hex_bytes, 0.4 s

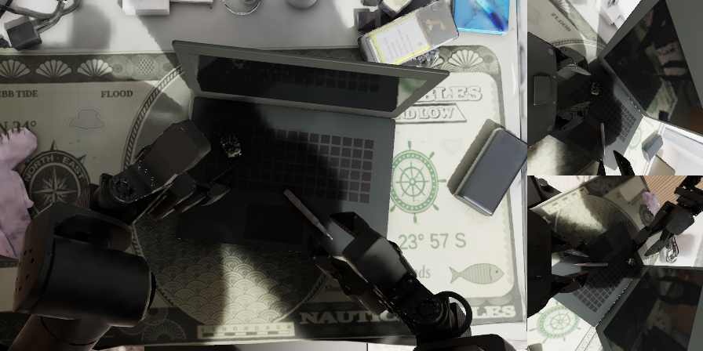R 104 773 -26, -41 81 42, 72 0 70, 37. L -67 777 93, 45 81 37, 63 1 -78, 67. Camera 848, 1 100 7, 100 -1 0

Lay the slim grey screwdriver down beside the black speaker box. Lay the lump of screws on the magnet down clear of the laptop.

7E38099D88037F98069BC7F78189FD7F87F87FB4A8
